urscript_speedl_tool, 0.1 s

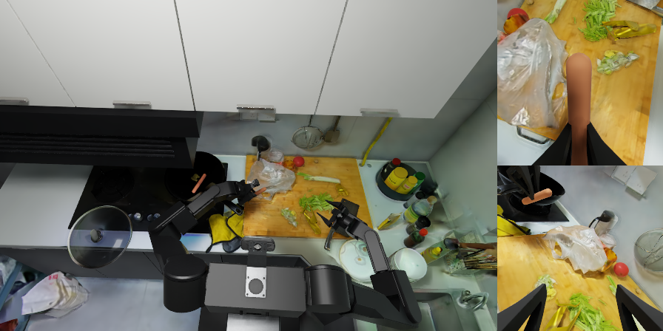R 346 1127 566, -66 26 70, 59 -40 71, 63. L 46 1188 665, 67 69 28, 28 12 -95, 12. Camera 1368, 1 82 57, 100 -2 0

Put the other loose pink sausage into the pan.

speedl(in_tool([0.000, 0.000, 0.000, 0.00, 0.00, 0.00]), a=5) # right
rq_move(93) # right
speedl(in_tool([-0.057, -0.243, -0.134, 0.66, 0.37, -0.30]), a=5) # left
rq_move(236) # left
